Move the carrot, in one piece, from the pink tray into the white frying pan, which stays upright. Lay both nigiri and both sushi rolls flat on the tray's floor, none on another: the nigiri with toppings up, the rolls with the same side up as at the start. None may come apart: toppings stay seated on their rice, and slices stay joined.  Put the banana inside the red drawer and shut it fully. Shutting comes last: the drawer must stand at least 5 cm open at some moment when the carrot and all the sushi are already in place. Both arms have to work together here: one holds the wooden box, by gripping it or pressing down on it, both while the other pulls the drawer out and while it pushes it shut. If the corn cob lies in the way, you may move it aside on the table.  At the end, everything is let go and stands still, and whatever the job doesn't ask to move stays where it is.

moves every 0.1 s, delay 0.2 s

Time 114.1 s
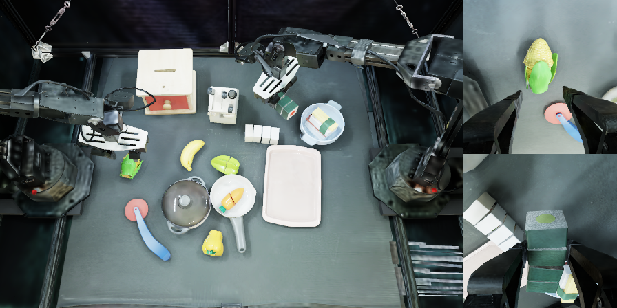C567 R532702375504600497565500576037 L433705334499600501599501490046

R495488503
R495492503
R495493503
R495494502
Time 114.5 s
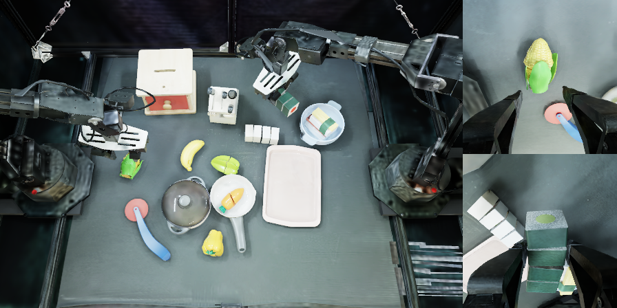C567 R532698375503600498565500576036 L433705334499600501599501490046

R495494502
R495494502
R497496501
R498498501
hold
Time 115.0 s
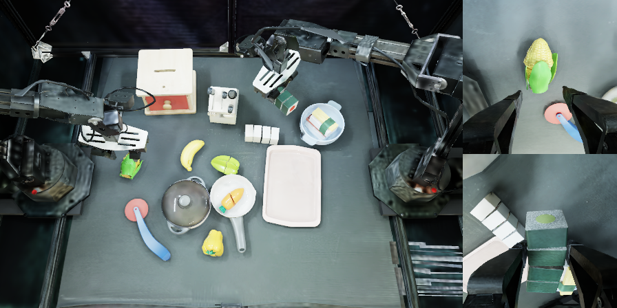C567 R531697376502600499565500576036 L433705334499600501599501490046

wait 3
R500501488499495500490
R502502459499481499490
R510506425500465499490
R518511401500454499490
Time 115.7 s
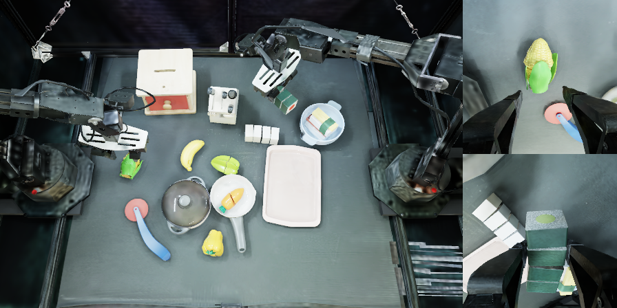C567 R530696375501600499563500577036 L433705334499600501599501490046

R527514405499454498490
R528514434499466497490
R521512468499483497490
R513510490499495497490
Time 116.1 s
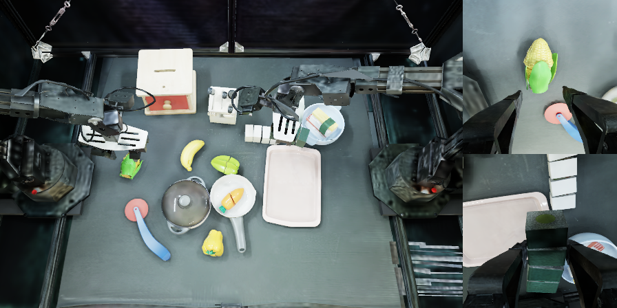C567 R536697346499600500518500598036 L433705334499600501599501490046

R508509497499499497490
R507508498499499497490
R507508498
R507508498
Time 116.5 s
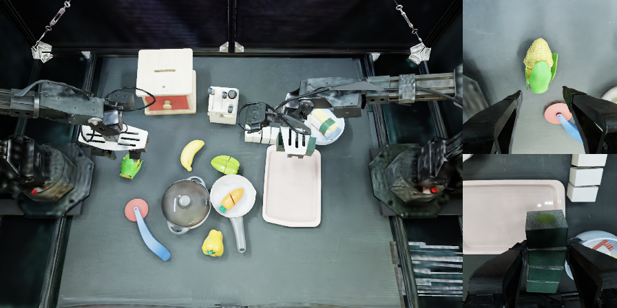C567 R538698341499600500510500600036 L433705334499600501599501490046

R505506499
R502504499
R501503499
R501503499
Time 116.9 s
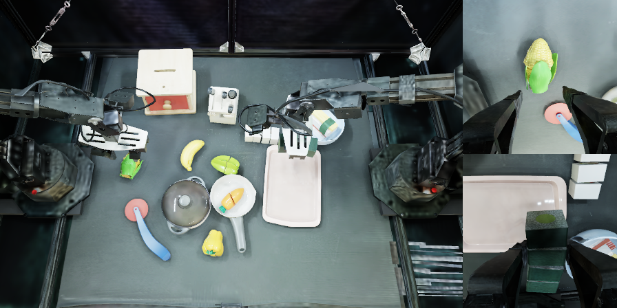C567 R540699341501600500509500600036 L433705334499600501599501490046

R501502500
hold
hold
hold
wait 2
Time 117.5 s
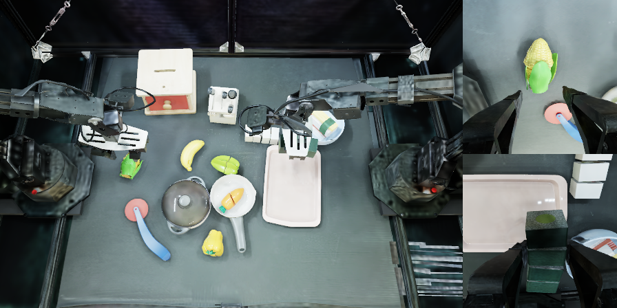C567 R540700341502600499509501600036 L433705334499600501599501490046

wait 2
R500506500
R500512500
R500517500
R500518500
R500518500
R500514500
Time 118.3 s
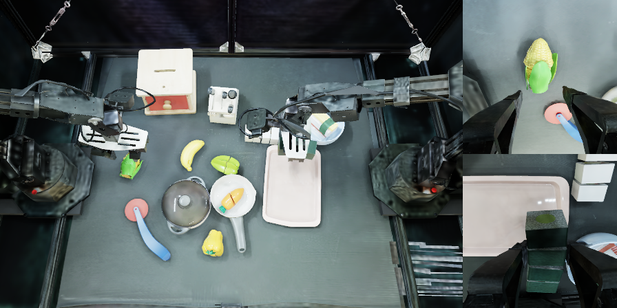C567 R540703341502600499509501600036 L433705334499600501599501490046

R501515500
R501516500
R501518500
R501518499
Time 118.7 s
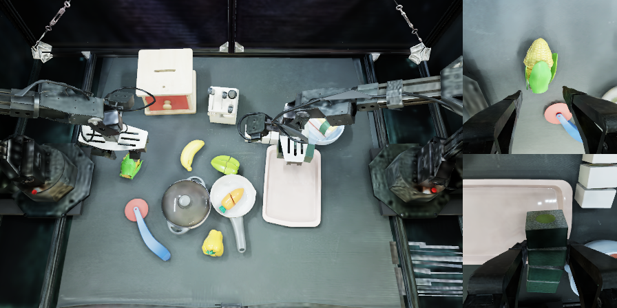C567 R540709341502600499509501600036 L433705334499600501599501490046

R501518500
R501515500
R501514500
R501516500
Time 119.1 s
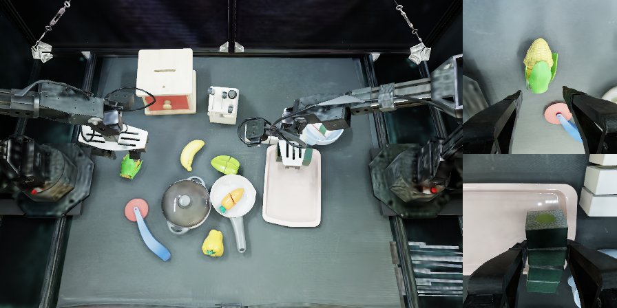C567 R540714341502600499509501600036 L433705334499600501599501490046

R501518500
R501512499
R501506500
R502502500
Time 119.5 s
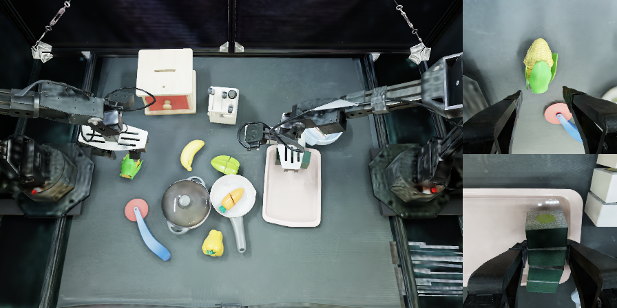C567 R540720341502600499509501600036 L433705334499600501599501490046

hold
hold
R501501500501499500514
R501501500500500500510
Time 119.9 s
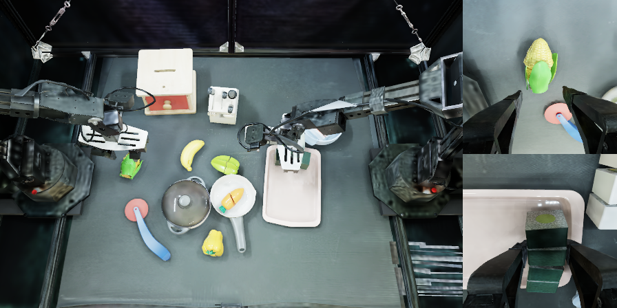C567 R540720341502600499509501600036 L433705334499600501599501490046

R500500500500500500506
hold
hold
hold
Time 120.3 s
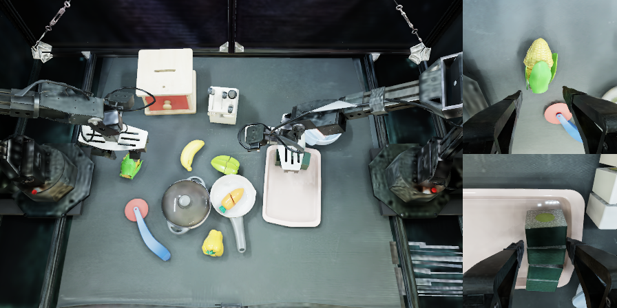C567 R540721341502600499509501600046 L433705334499600501599501490046

R500494500
R501488499
R499482500
R496478501
R493476501501500503500
R493481501501500503500
